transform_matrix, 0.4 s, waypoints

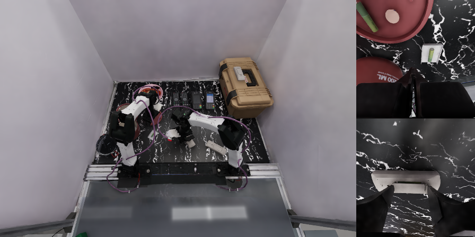R 215 -20 40, -14 16 -98, 87 50 -4, 61. L 291 227 71, -3 2 -100, -52 -85 0, 0. Camera -179 32 952, 50 0 -86, -1 -100 0
right matrix: -0.479 0.866 -0.141 0.215 0.852 0.498 0.161 -0.020 0.210 -0.042 -0.977 0.040; gripper: 0.061
left matrix: 0.853 -0.520 -0.034 0.291 -0.520 -0.854 0.016 0.227 -0.037 0.004 -0.999 0.071; gripper: 0.000

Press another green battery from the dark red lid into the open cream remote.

right matrix: -0.478 0.866 -0.144 0.215 0.853 0.497 0.159 -0.021 0.209 -0.047 -0.977 0.033; gripper: 0.056
left matrix: 0.854 -0.520 -0.034 0.291 -0.519 -0.854 0.016 0.227 -0.037 0.004 -0.999 0.071
